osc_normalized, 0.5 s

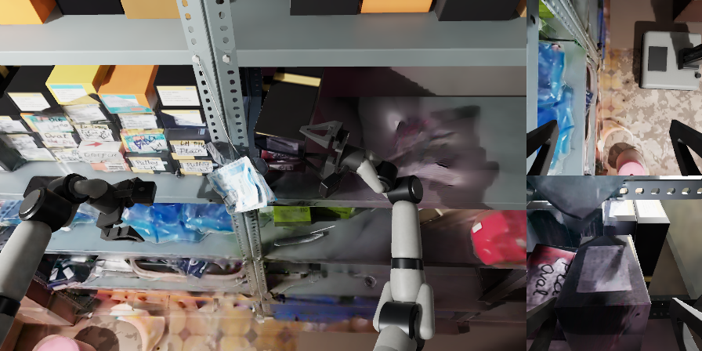R 639 -84 163, 34 94 1, 0 -1 100, 89. L 467 274 81, 2 -44 -90, -100 -5 0, 89. Base. Camera 86 -53 816, 57 7 -82, 7 -100 -4

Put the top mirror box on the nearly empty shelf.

[-0.045, 0.016, -0.006, -0.007, -0.011, -0.410, -1.00, 0.000, 0.000, 0.000, 0.000, 0.000, 0.000, -0.98, 0.000, 0.000, 0.000]
